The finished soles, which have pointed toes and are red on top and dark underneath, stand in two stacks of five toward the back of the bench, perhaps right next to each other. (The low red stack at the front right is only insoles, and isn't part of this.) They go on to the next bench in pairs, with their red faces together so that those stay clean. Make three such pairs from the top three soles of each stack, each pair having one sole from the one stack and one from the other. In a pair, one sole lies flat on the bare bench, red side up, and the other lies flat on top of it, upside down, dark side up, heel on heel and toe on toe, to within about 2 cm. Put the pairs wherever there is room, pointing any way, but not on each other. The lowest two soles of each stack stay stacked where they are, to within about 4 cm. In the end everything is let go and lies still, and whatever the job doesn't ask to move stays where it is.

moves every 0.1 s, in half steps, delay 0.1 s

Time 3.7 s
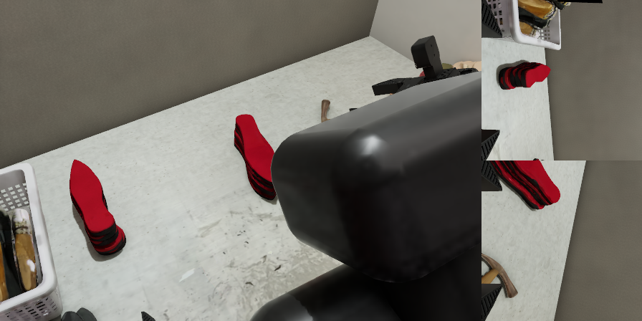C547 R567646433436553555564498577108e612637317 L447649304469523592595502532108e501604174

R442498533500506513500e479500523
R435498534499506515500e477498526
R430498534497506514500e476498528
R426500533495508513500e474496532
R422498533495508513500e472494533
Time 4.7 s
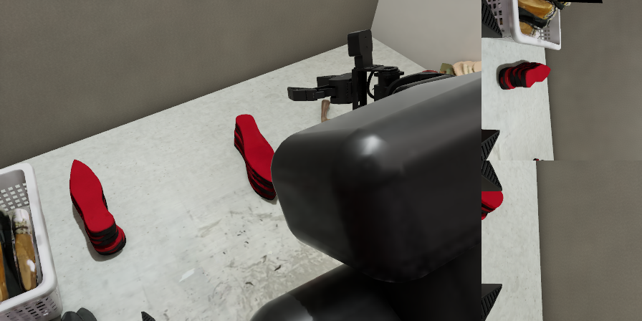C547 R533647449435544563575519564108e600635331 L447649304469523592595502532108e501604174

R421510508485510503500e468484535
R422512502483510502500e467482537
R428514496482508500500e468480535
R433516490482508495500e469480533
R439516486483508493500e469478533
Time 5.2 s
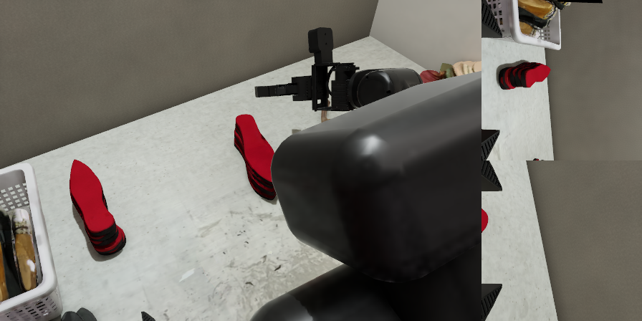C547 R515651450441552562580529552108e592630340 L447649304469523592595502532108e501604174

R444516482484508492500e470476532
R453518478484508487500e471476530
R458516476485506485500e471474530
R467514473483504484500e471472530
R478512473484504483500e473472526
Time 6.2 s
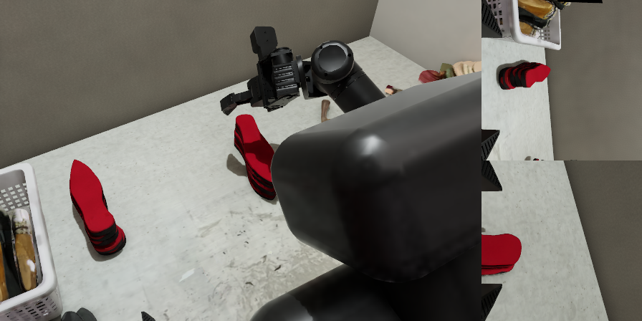C547 R502659437468580550593516533108e579618353 L447649304469523592595502532108e501604174

R507498483494502481500e483476516
R507494486495502484500e486480513
R509496487496502487500e488482510
R508496489495502488500e491486509
R507496490496502491500e492488507
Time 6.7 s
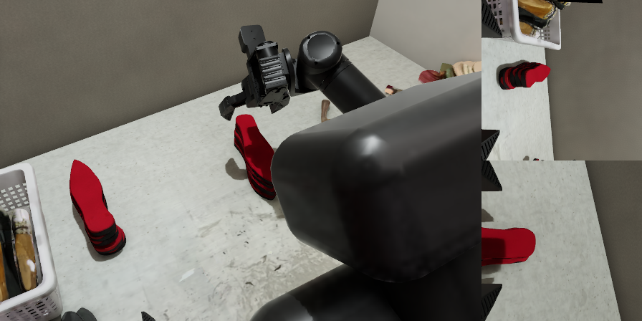C547 R504658433482587546595504529108e576613356 L447649304469523592595502532108e501604174

R505494496499500493500e495492506
R502498496e496494503
Re497498501
hold
hold
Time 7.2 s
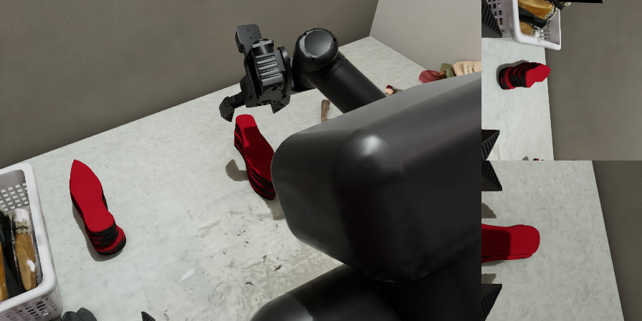C547 R505658432486588545596500529108e575612357 L447649304469523592595502532108e501604174

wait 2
R503518504498500499479
R501536507498500499479
R503550506500502500462 Le455490483
R502556505500502500471 Le439488479
R506554501499500497483 L506502501
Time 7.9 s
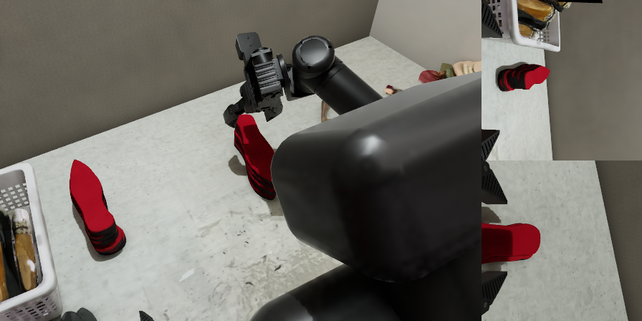C547 R505665433485588545596501529078e575613356 L447648304468522592595503532108e497603173

R504544500499500497495
R503526499500500500460 Le455490487
R503512499500500500460 Le452490488
R502502501501500498460
R502500501500500500460
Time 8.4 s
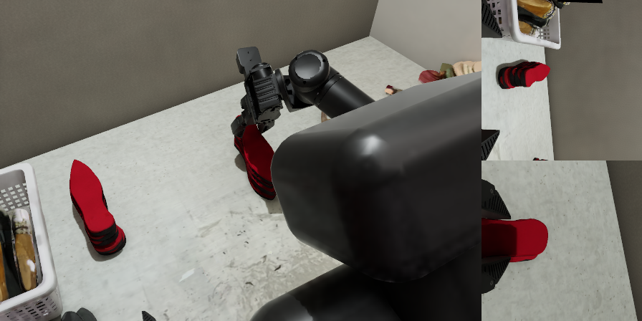C547 R505672433486588545596500529049e576614355 L448649304469523592595503531108e491602171

R502500501500500500460
R500500500500500500460
R500474500 L490500511498502495500
R500450500 L482498522498506487500
R490438481502492501490 L472488540495508484493e430518504
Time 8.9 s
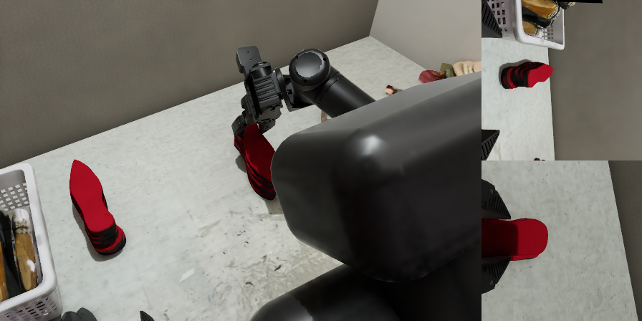C547 R506670433487589544596499529049e576614355 L446650305470525592595499531108e488602171

R479444458502484501490 L468488549493508483493e420526510
R480464456499484502490 L475484543495508488494
R483490450499484502490 L474488541493506492492
R483506442500480500490 L471490546489506490494
R480518431498478499490e528516490 L470486550489506490500
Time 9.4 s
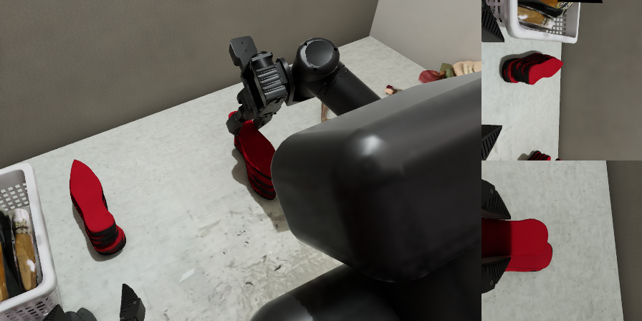C547 R502661422481588543591500541049e577615355 L440650315481537591595485526099e472609174

R488512453500486500490e523506499 L477486535495504497500
R489512456501484498490 L479490536494502499494
R483514442498480499490 L478500543486500493494
R477516427498478499490 L471494550485502494495
R487510452500486500490 L479490536492502498500
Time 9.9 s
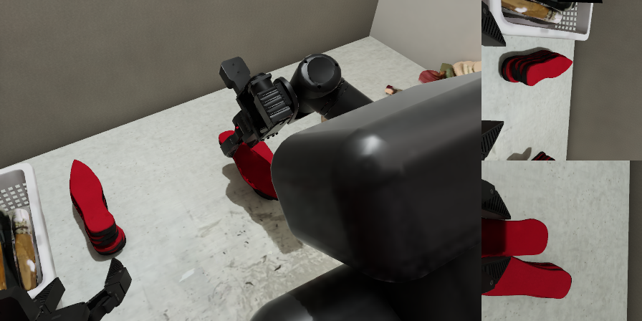C547 R498664408475589538583500556049e582619352 L435650325487548587594479526091e457617183

R487512452500484500490 L479494536491500500493
R481514441500480500490 L480502542483500498494e422510563
R478518430498476499490e515504497 L476498551483500498495e409506579
R485510451498484499490e513496505 L481496535491500500500
R488508458501486498490 L484500535488500501494
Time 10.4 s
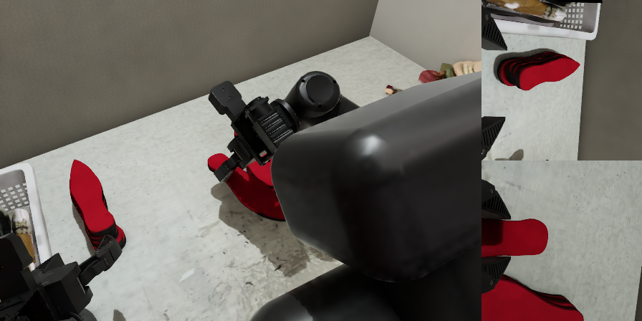C547 R493668393469589533573500569049e584622350 L431650334489558580594479528084e439621198

R481508445500482500490 L486508540482498500494
R479516428500476500490 L478504550483498502495
R485512451500484500490 L487502534488500501500
R485510451500484500490e504498502 L487504534487500502494
R480510440500480500490e501496503 L486510540483496502494
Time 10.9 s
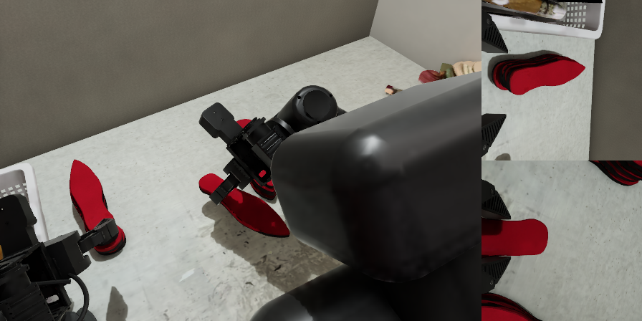C547 R490671380465590528562500579049e585623349 L428652343489569572593482532078e427620214

R478514430501476498490 L482508547480496503495
R485508456500486500490 L489504535487498502500
R484508453500486500490 L486504536489496503494
R481512441500480500490 L487514538483494502495
R476516424498476499490e490500502 L486512549480494503500
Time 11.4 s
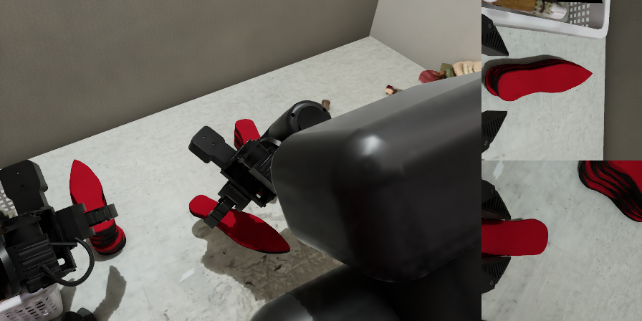C547 R485674367462590522549499587049e584624348 L425656352485579560592488538070e421620232

R485510451498484499490e495494506 L489506535489496503500
R485506456500484500490 L487508534492494503500
R484508453500484500490 L483516532487492504500
R481508445500482500490 L490514536487494502500
R487508457500486500490e490494506 L489508530490494502500
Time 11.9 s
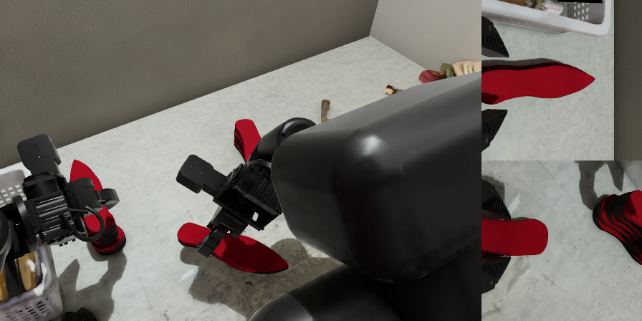C547 R481677353460590515534500594049e582624348 L423660361481585549589495545068e422621249

R491504470500490500490e497490510 L491506518493496501500
R491502482502492501490 L491504513495496502500
R491502482500494500490 L489506512496496503500e493486517
R492502480500494500490 L494504512496496503500e491484513
R493500483 L491504509
